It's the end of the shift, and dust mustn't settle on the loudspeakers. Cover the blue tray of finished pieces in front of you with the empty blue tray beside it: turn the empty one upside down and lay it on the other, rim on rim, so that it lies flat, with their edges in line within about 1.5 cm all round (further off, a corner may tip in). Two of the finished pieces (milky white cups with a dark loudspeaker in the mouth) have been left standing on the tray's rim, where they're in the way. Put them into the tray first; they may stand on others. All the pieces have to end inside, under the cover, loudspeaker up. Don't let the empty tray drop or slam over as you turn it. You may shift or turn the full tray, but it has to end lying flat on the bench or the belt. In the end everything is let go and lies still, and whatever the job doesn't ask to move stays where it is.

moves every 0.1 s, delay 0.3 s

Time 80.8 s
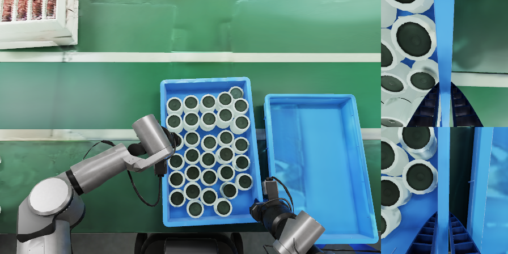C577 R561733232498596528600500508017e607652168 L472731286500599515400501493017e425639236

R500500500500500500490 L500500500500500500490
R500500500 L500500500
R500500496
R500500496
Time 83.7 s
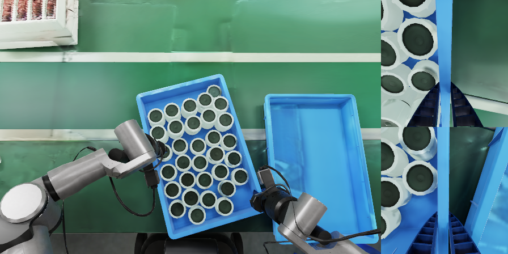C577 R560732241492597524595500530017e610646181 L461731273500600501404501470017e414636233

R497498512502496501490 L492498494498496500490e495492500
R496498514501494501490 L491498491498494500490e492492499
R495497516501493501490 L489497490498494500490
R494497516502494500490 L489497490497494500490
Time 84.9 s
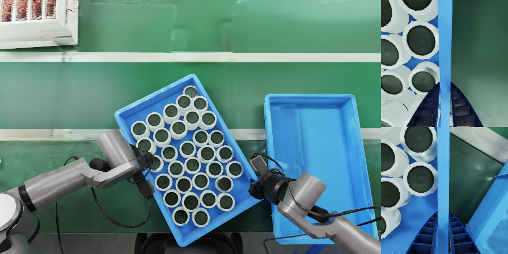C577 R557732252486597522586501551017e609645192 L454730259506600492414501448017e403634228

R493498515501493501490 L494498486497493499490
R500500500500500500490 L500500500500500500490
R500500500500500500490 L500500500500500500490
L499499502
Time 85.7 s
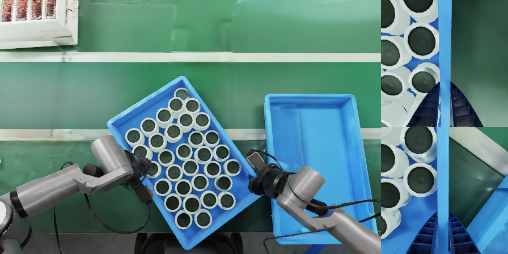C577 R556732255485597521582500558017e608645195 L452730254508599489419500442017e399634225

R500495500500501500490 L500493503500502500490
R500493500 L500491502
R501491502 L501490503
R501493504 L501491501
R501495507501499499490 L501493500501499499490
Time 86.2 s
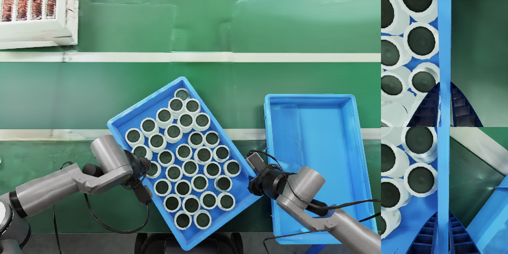C577 R555731254485597520582501558017e608644195 L452730254508599488418500443017e399633225

R500496511501497499490 L500495497500497499490
R499498514501495499490 L500497495499496499490
R498498516501494499490 L500497492498494498490
R497498518500493500490e495496517 L500497488497492498490
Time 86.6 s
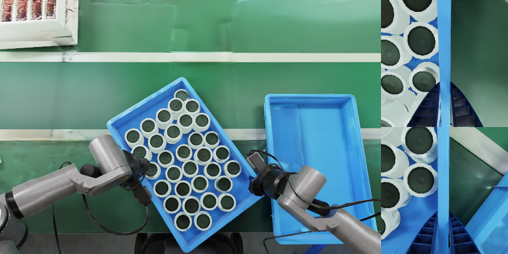C577 R555729254485597519581501559017e608643196 L452728253509599488419500442017e398632225

R497498514500496500490e497495513 L500497492498495498490
R497498515501496499490 L501498492499495498490
R496498517501494499490 L501498489498494498490
R496498518501493500490 L501498487498493497490
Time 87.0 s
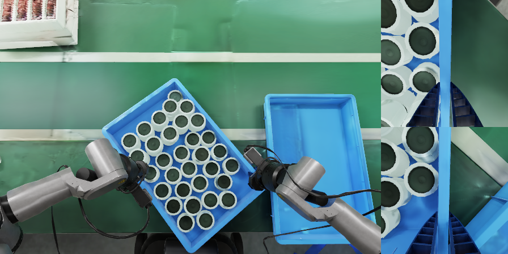C577 R554729258484597516576501566017e606643200 L452727249512598486424500435017e396632223

R495498518501493500490 L502497487498493497490
R495498518501493500490 L503497486498493497490
R494498519501493499490 L504497486497493497490
R496498514501496500490 L503498491498495498490
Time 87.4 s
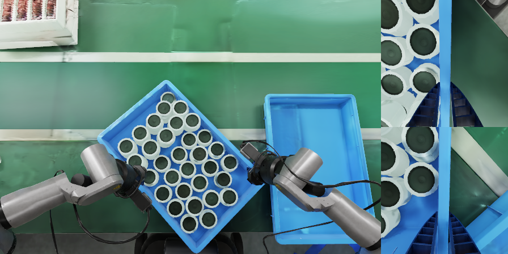C577 R553729263484598514568501573017e603643206 L452728243516597485431500428017e392631220

R495497513501496500490e495493513 L503498491499495498490
R494498515501494500490e493493515 L504498488498494497490
R493497518501493499490 L505498485498493496490
R495497513501496500490 L504498490498495497490
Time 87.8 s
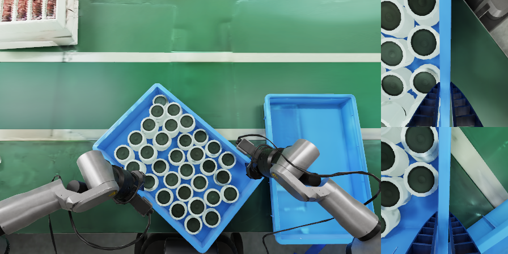C577 R552730267484598512563501578017e600643210 L452727239520597484437500423017e390631217

R494497512501496500490 L504498489498496498490
R493498514501494500490 L506498487498494497490
R491498515501493500490 L506499483498493497490
R493498511501496500490 L505499489498496498490
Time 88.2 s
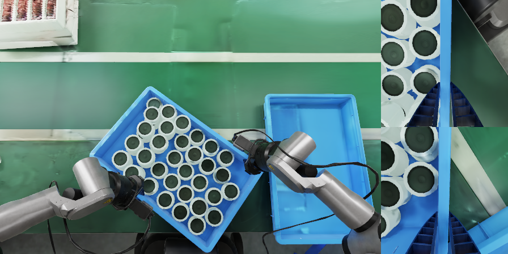C577 R550729271484598510556501583017e598642214 L453727235525596484443501418017e387631214

R493497511501496500490e493493512 L505498489498496497490
R491497512501494500490e491492514 L507498486498494497490
R490497514501493500490 L508498483498494497490
R492497511501496500490 L506499488499497497490
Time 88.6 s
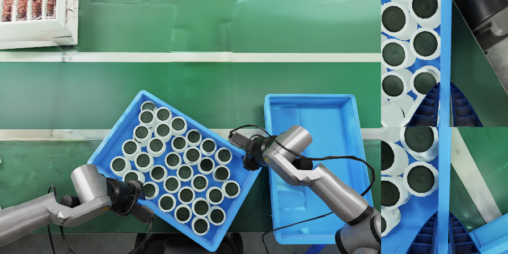C577 R548730274484598508550501587017e594642218 L455727231529595484450501413017e385630211

R492497510501496500490 L507499488499496497490
R491497511501494500490 L508499486498494497490
R489498511501493500490 L509498483498494496490
R491498508501496500490 L507499488498497497490e496504491
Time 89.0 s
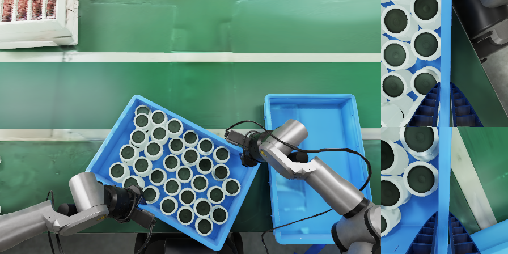C577 R546730277485599506543501590017e591640221 L456727227533593486457501410017e383630208

R491498508500496500490e492493510 L507499487498497497490e496505491
R490497510501495500490e490492511 L510498487499495496490
R488497511501493500490 L511497483498494496490
R490498508501496501490 L508497488499496497490
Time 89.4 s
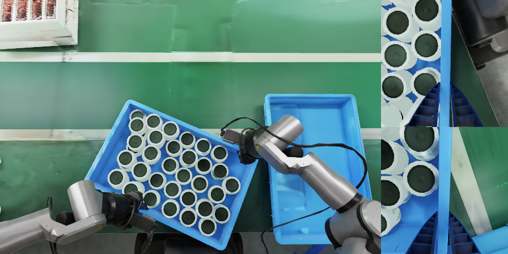C577 R544730279485599505536501593017e588640224 L458727223536592487464501407017e382631205

R490497508501496500490 L509498489499496497490
R490497508501495500490 L511498487499495496490
R488497508501494500490 L512497484499494496490
R490498506501496500490 L509497487499497497490
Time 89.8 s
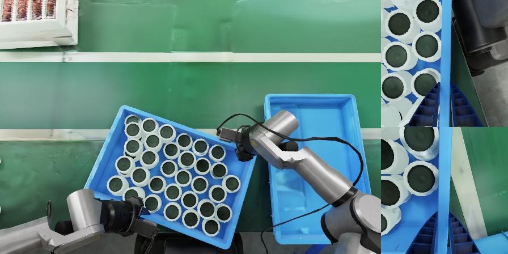C577 R542730281486599503529501596017e584639227 L460727218540591489471501404017e380631202

R490498506501496500490 L510497488499497496490
R489498507501494500490e490493508 L512497487499495496490
R487498507500493500490e488492509 L513497483498494495490
R490498506501496501490 L511497488499497496490
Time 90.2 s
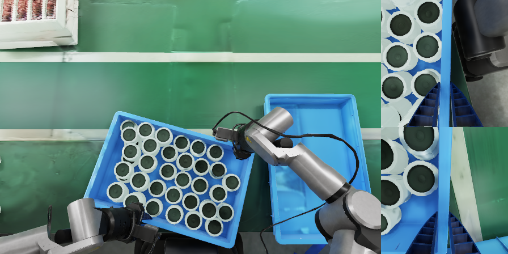C577 R539729282487599502522501597017e581638229 L462728215543590491478501402017e379632199

R489497505501496501490 L511497489499497497490
R488498505501495500490 L512497487499496496490
R487498505501495500490 L514496485499495495490
R488498504501496501490 L512496487499496496490
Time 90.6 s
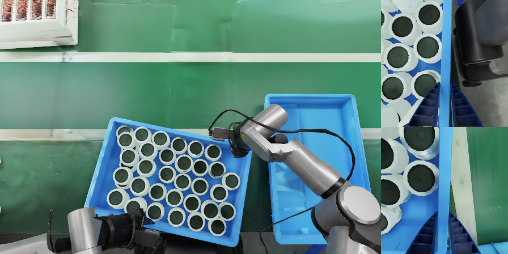C577 R537729284488599501515501599017e577637232 L464728211547588494485501401017e378633196

R489498504501496501490 L512496489499497496490
R490498504501496500490 L513496489499497496490
R489498503500496500490e491494506 L513496489499497496490
R489498503500496501490e492493506 L513496489499497496490
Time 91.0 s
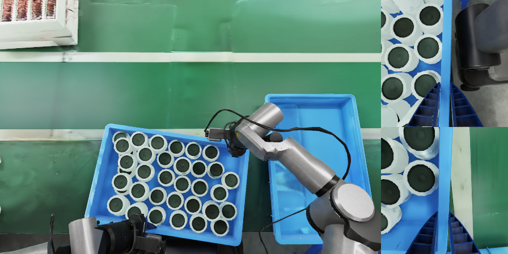C577 R534730284489599500509501600017e575637233 L467728207549587497491501400017e377635192

R490498504501497501490 L512495491500498496490
R490499503501497501490 L512496491499498496490
R490499503501497501490 L512497491499498496490
R490499503 L512497491499498496490
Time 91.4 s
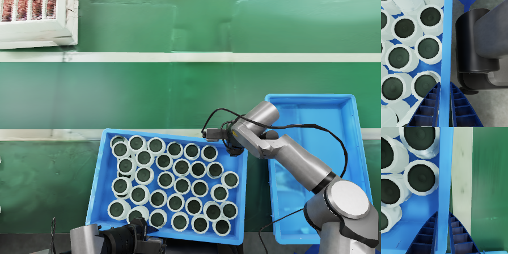C577 R533730285490599499504501600017e572635234 L468728204551586499496501400017e377636189

R489499502501498501490 L512497490499498496490
R489499502501497501490 L512497490499498496490
R489498502 L512497490498499496490
R500500500500500500490 L500500500500500500490
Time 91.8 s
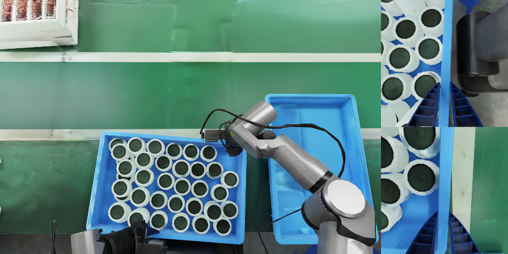C577 R532731285490600499502501600017e571636235 L469729203552585502499502400017e377638187

R500500500 L500500500
L498498503
L499498503
L499498503
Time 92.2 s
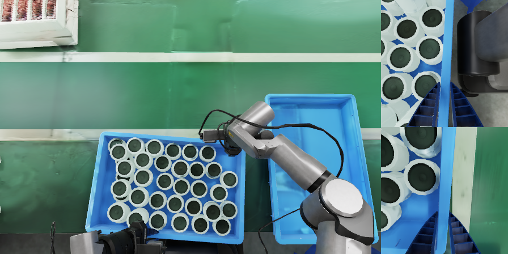C577 R531731285491600499500501600017e570636235 L469729203552586502500502400017e377637186

L500499503
L501499503
L501499503
L501499503
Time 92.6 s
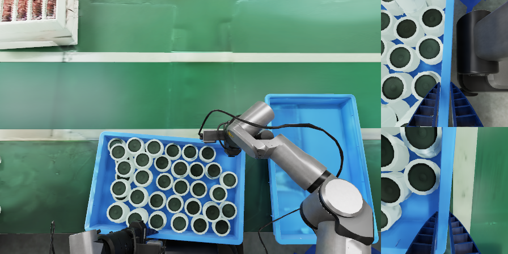C577 R531731285491600499500501600017e570636235 L468729203551586502500502400017e376637186

L501499502
L501499502
L501499502
R500499499 L501498500
R500499497 L501498498
R500500496 L501498497
R500501495 L502498495
R500502494 L502499494
R500502493 L503500493
R500502493 L503501493
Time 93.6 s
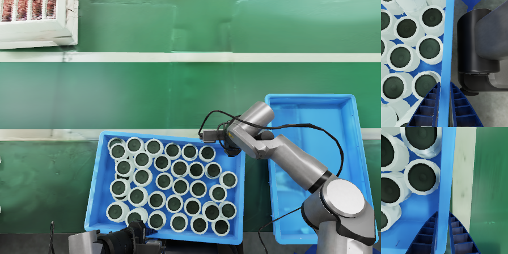C577 R531730285491600500501500600017e571635235 L468728203551586502500503400017e376636186

R499503494 L503502493
R498503496 L503503494
R498503496e500497501 L503504494
R498503496e500496501 L503504494
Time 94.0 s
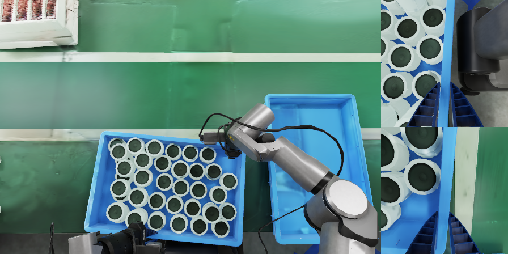C577 R531731283491600500501500600017e572635234 L467729203551586503499504400017e376636185

R498503496 L503504494
R498503496 L503504494
R498503496 L503504494
R498503496 L503504494
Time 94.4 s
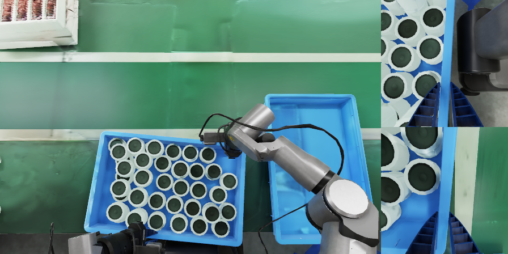C577 R531731283491600500501500600017e572634235 L467729203551586503499504400017e376636185

R498503497 L503504494
R498503497 L503504494
R498503496 L503504494
R498503496 L503504494
R498503497 L503504494
R498503497 L503504494
R498503496 L503504494
R498503496 L503504494
R498502497499499500520 L503504494498499499519
R498502497499499500520 L503503494498499499519
R500496497500500500516 L498497495498499500516
R504488499 L491490495
R510477499500506500500 L483477506497495500505
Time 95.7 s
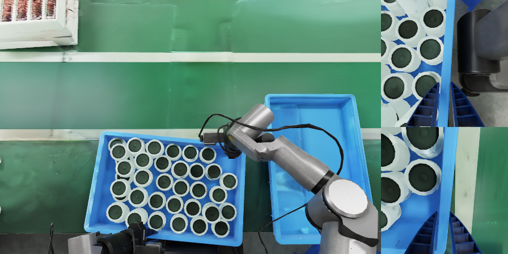C577 R531731283491600500500500600027e572634235 L468729203552585503500504400026e376636185

R515468498499512500500 L477466516494491499500
R524477495500521499505 L473463538491482499512
R529490491500528498505 L474464554488474498510
R534499487498531498507 L473466564487471498515
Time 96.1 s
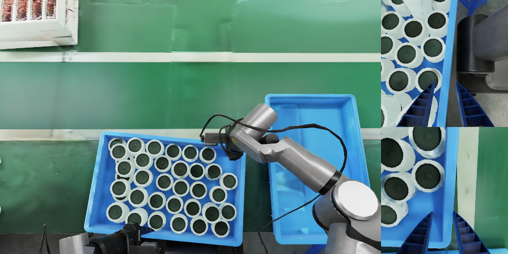C577 R533725281490600499506501600035e576632234 L464722204553585503505500400038e374628185

R533499487498531498505 L473467565486470498511
R533499487499532498506 L473471568485469498517
R533500487499532498505 L473475569485469497512
R534500487499531498506 L474479568485469496517
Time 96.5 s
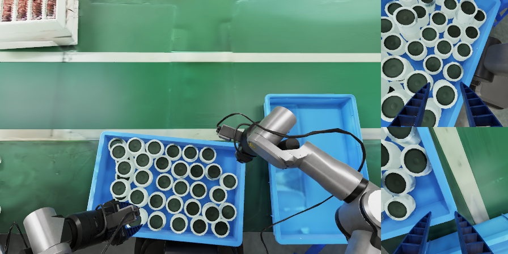C577 R544721277493600501547502588042e587628230 L454707225555583507540481411055e373610188

R533500488499531498500 L475480568484468496511e504522518
R533500488498532499506 L475480567484468496517e507526524
R533500487498532499505 L476480567485469496512
R531499489499529498506e515490487 L478482561486472497515
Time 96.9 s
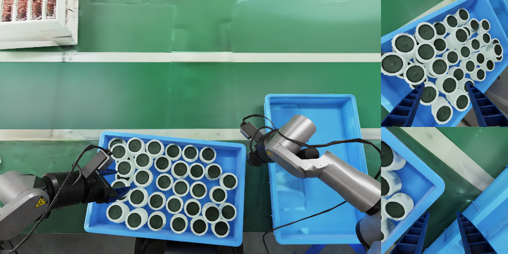C577 R557722272496600502582502557049e596626224 L443696253554583513574461444076e375610194

R526499490499525498500 L481483556487474497509
R520500493499517499500 L485491539490481497509
R514500495500511499500 L491494526493488498505
R507500498500506499500 L496500509495494499500
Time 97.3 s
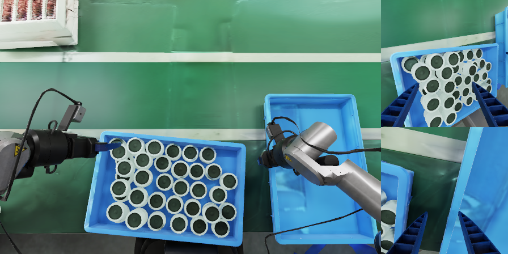C577 R570721266499600501599501511056e602623218 L432687283551584519586449496097e380618206

R503499500 L499502501
L499505496
L499505496
L500505496
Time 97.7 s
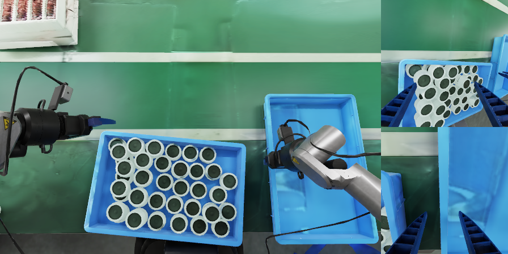C577 R573722265500600501600500502057e604622216 L429684290550584521585448507101e384620212

L500505496
L500504497
L500502498
hold
hold
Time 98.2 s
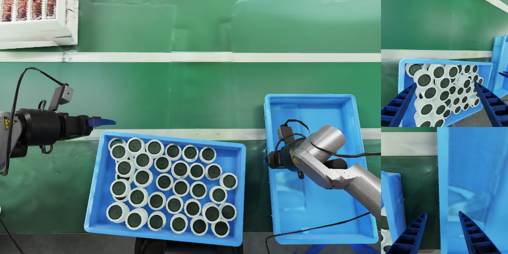C577 R574722265500600500600500501057e604622216 L429685290550584520585448508101e384620212

hold
R500509500
R500519501
R499537499500500500493
R500548498500500500493
R500542495499500500492
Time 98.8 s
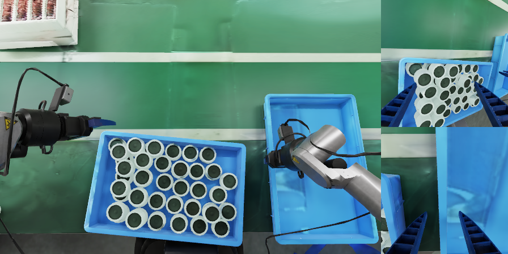C577 R574723266500600501600500501057e603623216 L429686289550584520585448508101e384620212

R500530496499500500495
R499515499500500500460
R499506498499500500460
R499502500500500500467
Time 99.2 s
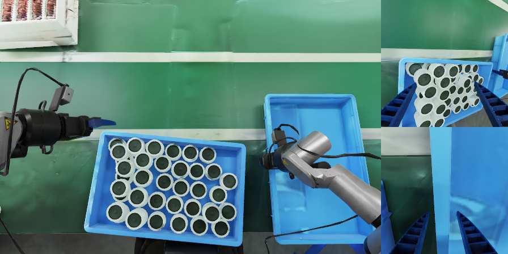C577 R574739266500600501600500501048e600631218 L429686289550584520585448508101e384620212

R499502500500500500483
R499501500500500500483
R499501500500500501483
hold
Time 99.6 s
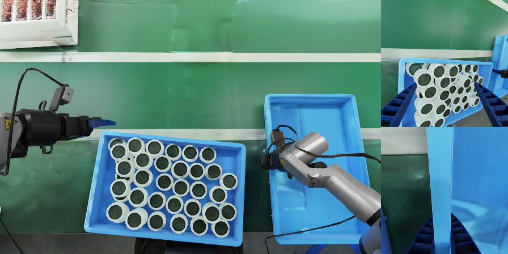C577 R574741265500600501600500501018e599633218 L429686289550584520585448508101e384620212

hold
hold
hold
hold
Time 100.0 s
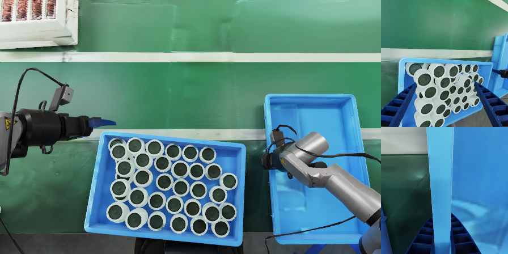C577 R574741265500600501600500502018e599632218 L429686289550584520585448508101e384620212

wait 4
R499494500 L500501500499499499500
R499487501 L500501500498497499500
R499471503500500503490 L499500501496494497500
R498459505500500505490 L500500501494492496500
R500443509501501506490 L500500501492489495500
R500432512502501508490 L501500502492488493500
R500426515503502510490 L500499502491487493500
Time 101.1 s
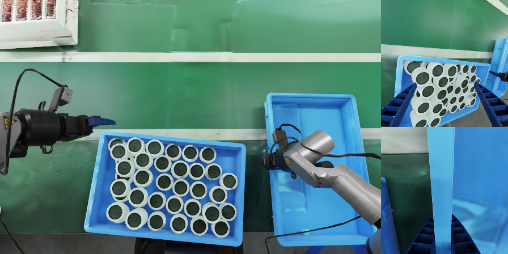C577 R574734265497600499600503501017e602628217 L429686289552584519582446516101e384620212

R500425516503502511490 L500500501490486493500
R499425517503504513490 L500500502490486492500
R501425518503505514490 L500501501490486492500
R501426519504507516490 L500501501490485492500
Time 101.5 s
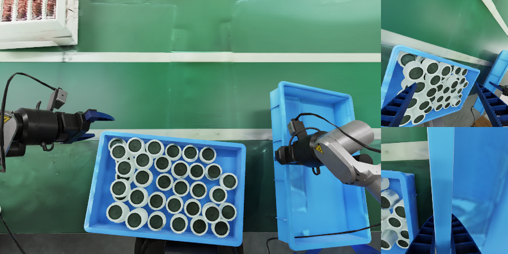C577 R573708267484599499599516499019e607616213 L430686289556581518572442537101e385621213

R499426521505509518490 L500501501490485492500
R496426522506512520490 L499501502490486493500
R493426523507513522490 L499500502490486493500
R488430523508515522490 L500500502490486492500
